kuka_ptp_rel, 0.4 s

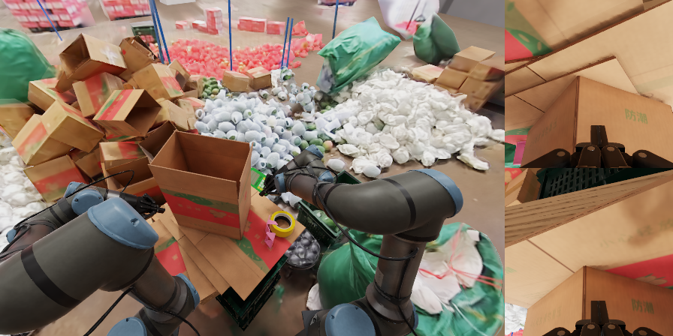R joints -77 -113 -107 -51 139 87, 531 -111 826, -20 71 -67, -96 -27 0, 1. L joints -45 -92 -119 -90 52 -47, 446 327 852, 16 -70 -69, 97 22 0, 0. Camera -61 -24 1645, 68 -5 -73, -6 -100 1

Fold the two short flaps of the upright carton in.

R: GRIP(0.4)
L: PTP_REL {A1 -5.94, A2 -3.51, A3 18.87, A4 -13.42, A5 3.47, A6 -0.15}
